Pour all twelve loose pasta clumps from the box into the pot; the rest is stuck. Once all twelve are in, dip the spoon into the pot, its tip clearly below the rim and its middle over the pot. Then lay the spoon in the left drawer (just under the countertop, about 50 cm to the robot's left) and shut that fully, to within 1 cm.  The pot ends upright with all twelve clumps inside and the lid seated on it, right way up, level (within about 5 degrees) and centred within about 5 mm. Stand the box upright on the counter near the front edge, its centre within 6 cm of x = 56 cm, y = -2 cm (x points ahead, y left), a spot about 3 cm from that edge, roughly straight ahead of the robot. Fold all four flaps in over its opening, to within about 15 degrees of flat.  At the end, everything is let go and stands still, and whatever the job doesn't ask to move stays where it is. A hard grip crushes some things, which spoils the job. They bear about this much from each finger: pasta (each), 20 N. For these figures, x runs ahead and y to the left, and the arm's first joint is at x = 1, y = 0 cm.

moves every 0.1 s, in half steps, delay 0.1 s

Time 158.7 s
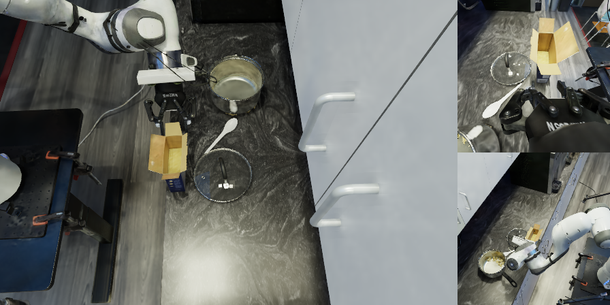C563 R467697363507571430400500491061e375583362

R493490506
R497494501
hold
R500502496
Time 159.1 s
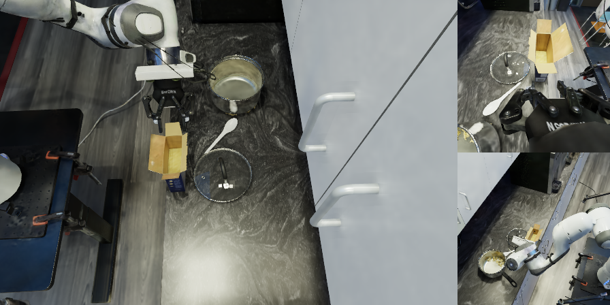C563 R466695365506571430400499491061e374582362

R500504496
R500504496
R501504498
hold
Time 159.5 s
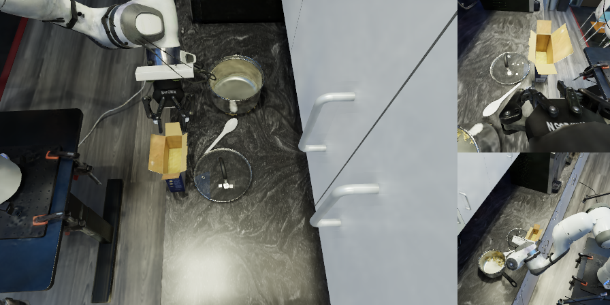C563 R466695364505571430400499492061e374582362

hold
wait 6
R502502501501500498460
R502502501501500498460
R502500501501500498460
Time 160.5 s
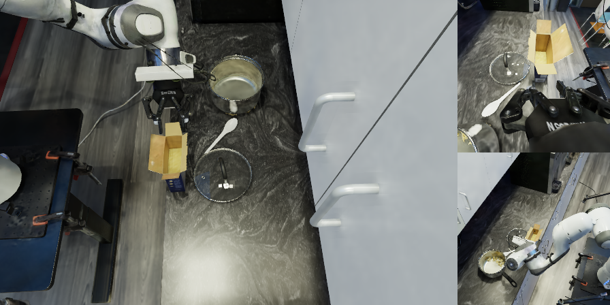C563 R465696364505571430400499491059e374582362

R502500501501500498460
R502500501501500498460
R502500501501500498469
R502500501501500498477
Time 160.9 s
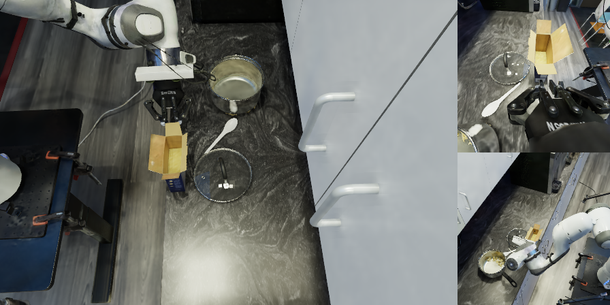C563 R465696364505571430400499491017e374582362

R502500501501500498487
hold
hold
hold
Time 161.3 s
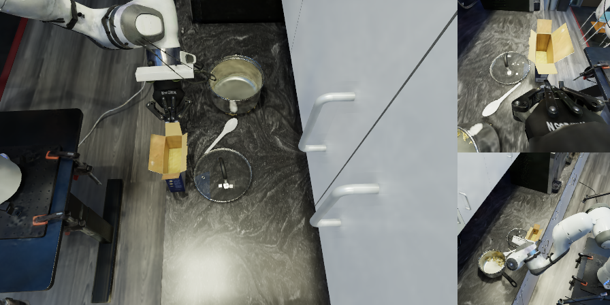C563 R466696364506571430400499491000e374582362

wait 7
R503490499
R503482499
R506464501
R509448500
R509436500505506502500
R509428500511512505500
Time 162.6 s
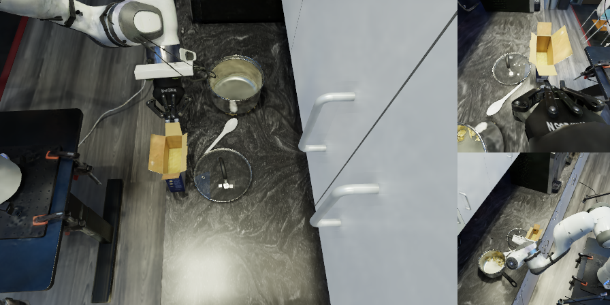C563 R467693365507572431400502492000e373581361

R505430489525510507500
R501432478539506511500
R497446462557502510500
R499458449571500507500
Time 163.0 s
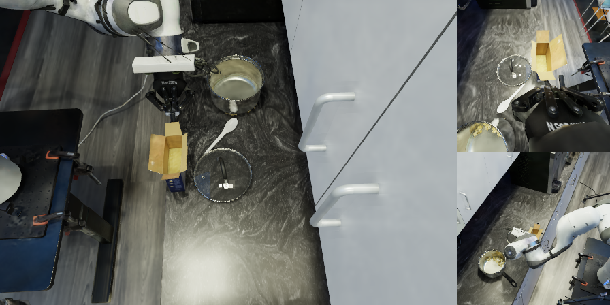C563 R468684364503580440400502497000e369577357

R494482440578498506500
R489502441579496504500
R486518452571494503500
R487528466563494502500
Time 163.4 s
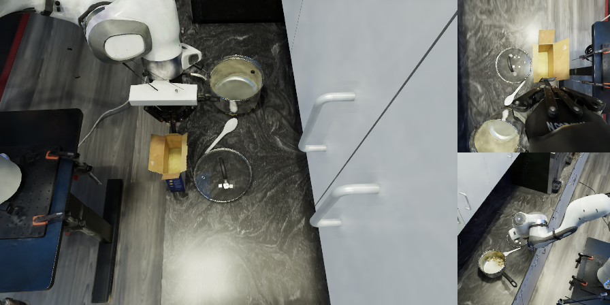C563 R469681355500597475400500499000e362572347

R489528484545494502500
R492524499532494501500
R495510507517494501500
R498498510511492500500
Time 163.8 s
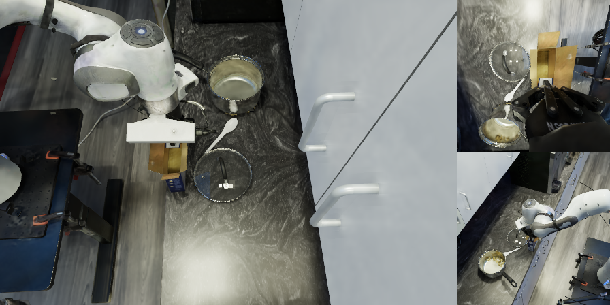C563 R468685350500600497400500500000e359571343

R498484499506492501500
R499472488506494501500
R499458458511494500500
R498448431514494502500
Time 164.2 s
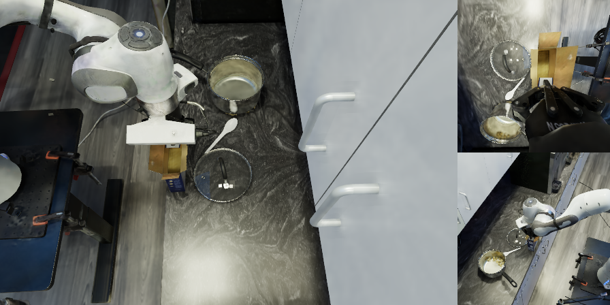C563 R469683349501600499400501499000e358570342

R496446400520494504500
R495446382524494506500
R498462377526494505500
R501478380528494506500
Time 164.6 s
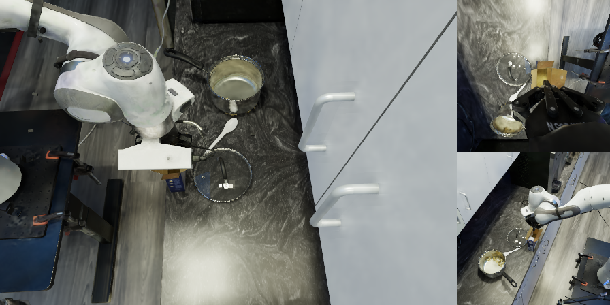C563 R469677334501600506400502499000e356569338

R502502402526492505500
R507522424524492506500
R511552461517492505500
R513574486513492506500
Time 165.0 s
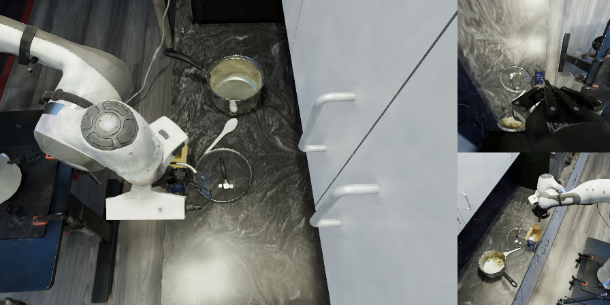C563 R467677316502599517400502500000e357570334

R513554519509490504500
R516526538506492501500
R518494549500492500500
R515474555495494498500
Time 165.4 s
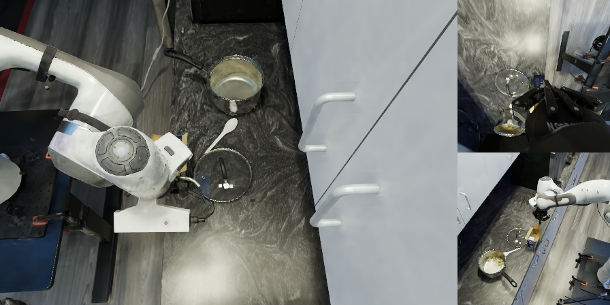C563 R467684316499598519400499499000e362572333

R512472562487496499500
R506474562481496498500
R500490559477496498500
R495506557476496500500
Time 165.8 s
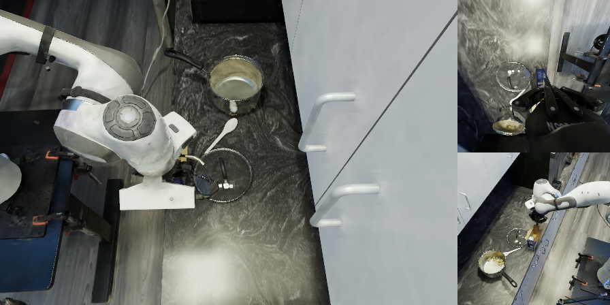C563 R469681325499599514400500498000e360571336

R492522542476498500500
R493532530478498499500
R495528515485498500500
R497520507491498500500
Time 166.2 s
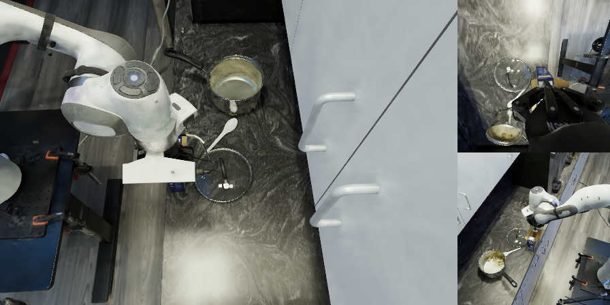C563 R469684332500600503400500497000e359571338

R499500502
R502486501
R502486501
R501486503
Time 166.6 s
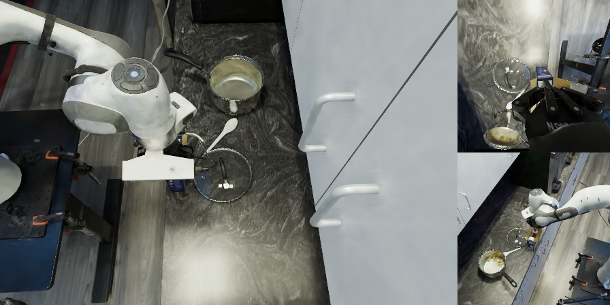C563 R468685332500600501400500498000e359571339

R499490502
R499492502
R499494502
R499494502
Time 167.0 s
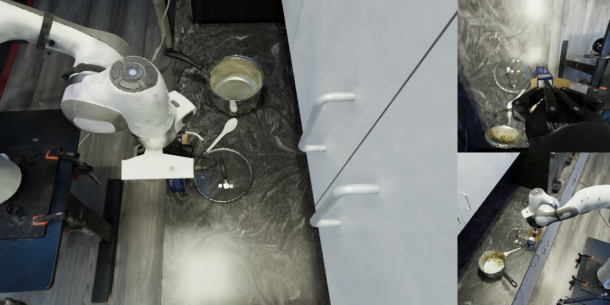C563 R469684332500600501400500498000e359570339

R499494502
R497496501
R498496499
R497498497
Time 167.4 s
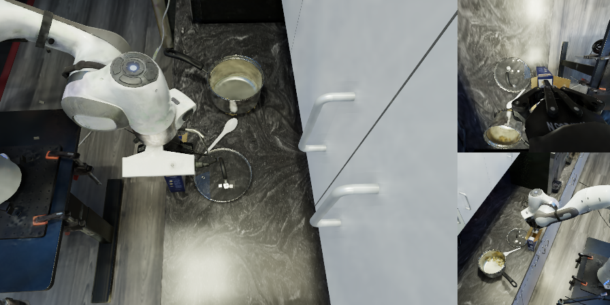C563 R469683333500600500400500496000e359570339

R498498495
hold
hold
hold
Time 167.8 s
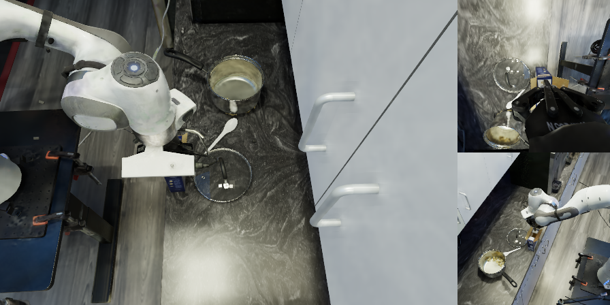C563 R468683332499600500400499497000e359570339

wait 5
R506490507497536503500
R512476512493572506500
R524470524490604509500
R528476526490588507500
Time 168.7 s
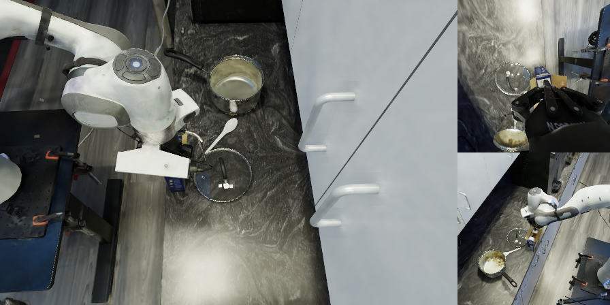C563 R468681333497600499402498517000e359570339

R539480535490600509500
R535494529491578509500
R544500535489596510500
R541506527491574509500
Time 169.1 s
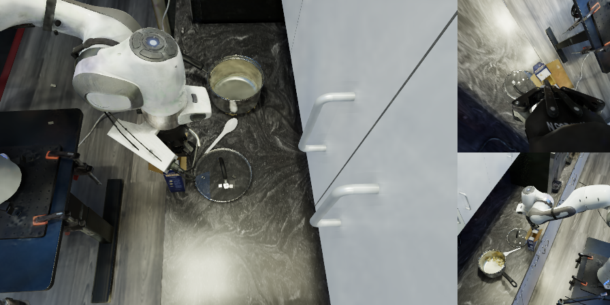C563 R471676337492600497420496560000e362572340

R551508538489598510500
R559520530488620512500
R568530528485644513500
R558552521491608511500
